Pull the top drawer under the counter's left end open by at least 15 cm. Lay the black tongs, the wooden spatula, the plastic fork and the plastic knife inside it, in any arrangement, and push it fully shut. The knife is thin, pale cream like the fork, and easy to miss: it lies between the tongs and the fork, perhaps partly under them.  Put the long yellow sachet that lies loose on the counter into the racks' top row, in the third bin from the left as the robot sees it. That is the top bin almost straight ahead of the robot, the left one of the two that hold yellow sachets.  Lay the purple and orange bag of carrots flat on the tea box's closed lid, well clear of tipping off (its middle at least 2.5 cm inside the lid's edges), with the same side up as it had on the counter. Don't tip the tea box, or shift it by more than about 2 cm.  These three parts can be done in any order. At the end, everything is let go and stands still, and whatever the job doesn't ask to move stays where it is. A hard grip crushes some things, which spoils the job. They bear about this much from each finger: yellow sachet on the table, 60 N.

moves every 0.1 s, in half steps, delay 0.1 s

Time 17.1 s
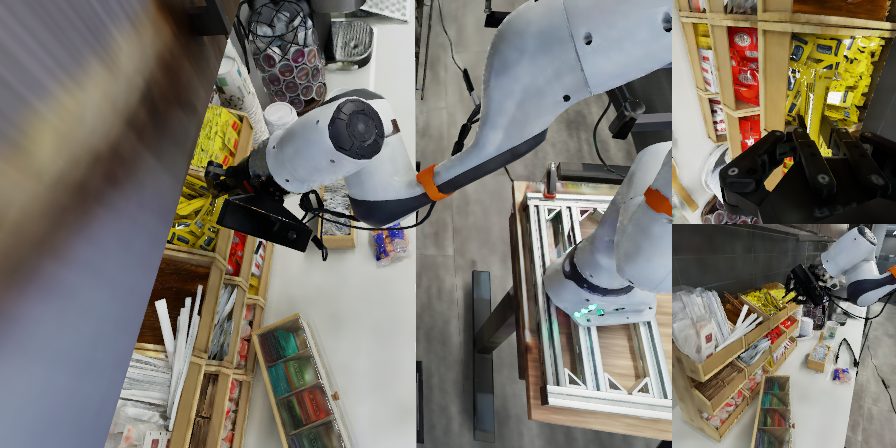C562 R432642343427566519433426501023e587571332

R430506499495506507490
R442510498495504504490
R452512494
R458514495
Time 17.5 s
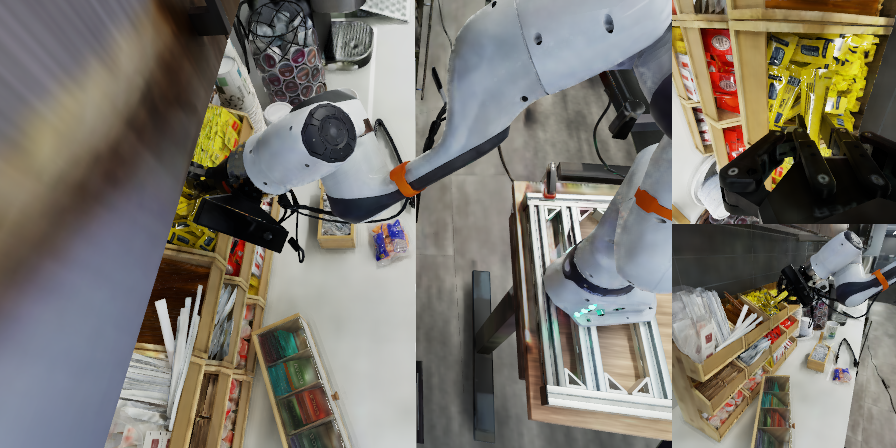C562 R423644344426564518435424503023e579574336

R466512496
R470514498
R475514497
R476516499
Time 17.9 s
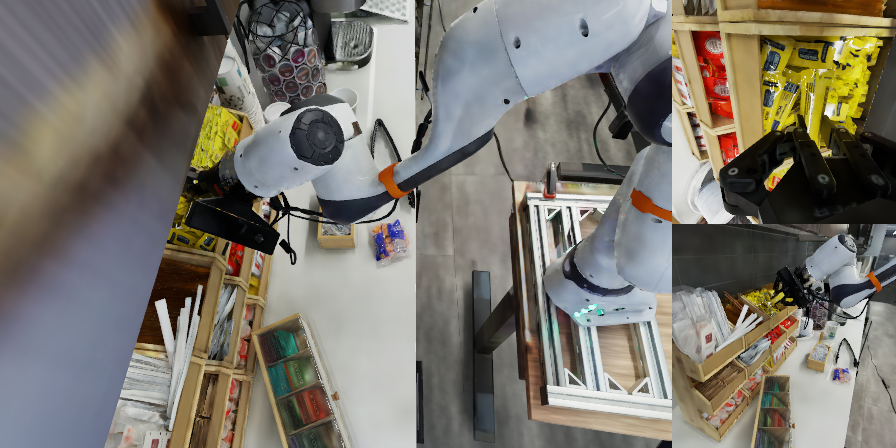C562 R420646344426564518435424504023e576575337

R478518497
R480514498
R483508498
R486504498
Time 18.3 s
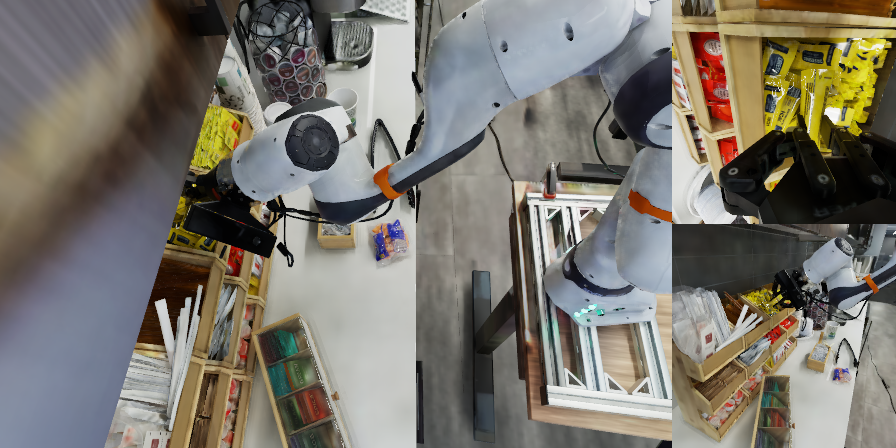C562 R418648344426565518435424504023e574577338

R489500499
R490500500
R490500500
R492500499
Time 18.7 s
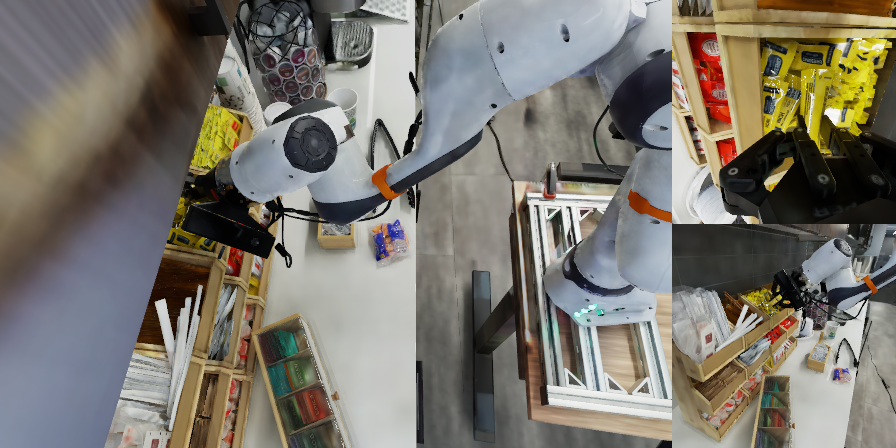C562 R417648344426564518435424504023e573577338

R494502499
hold
hold
hold
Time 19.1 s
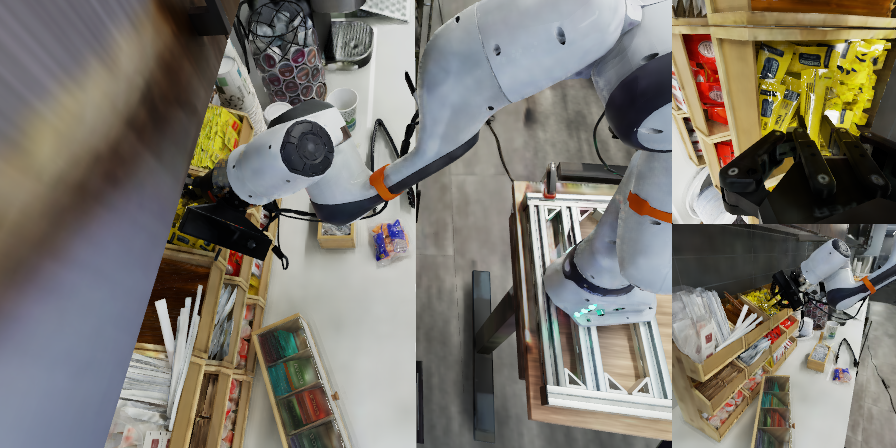C562 R417649344426564519436424505023e572577338

hold
R502498499500500500522
R502498499500500500522
R502498499500500500522
